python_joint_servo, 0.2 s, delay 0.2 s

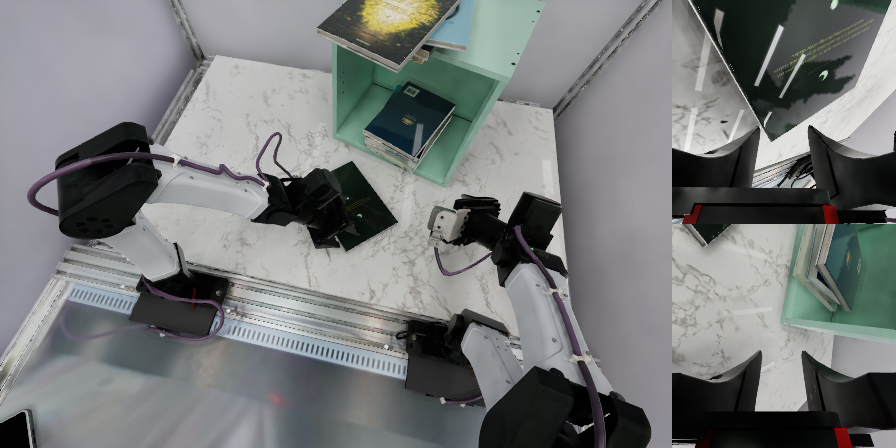R joints -10 54 23 -14 -40 -98, 282 -269 107, 64 54 -54, 65 -1 76, 45. L joints -55 97 46 -5 1 -88, 192 -31 30, 30 -46 -84, 46 -70 55, 54. Camera -93 -68 717, 41 9 -91, 21 -98 0
right.servo_j([-0.175, 0.947, 0.408, -0.248, -0.693, -1.703])
right.gripper.move(0.045)
left.servo_j([-0.953, 1.694, 0.794, -0.089, 0.020, -1.533])
left.gripper.move(0.054)

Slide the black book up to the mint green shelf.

right.gripper.move(0.044)
left.servo_j([-0.947, 1.847, 1.003, -0.116, -0.055, -1.621])
left.gripper.move(0.055)
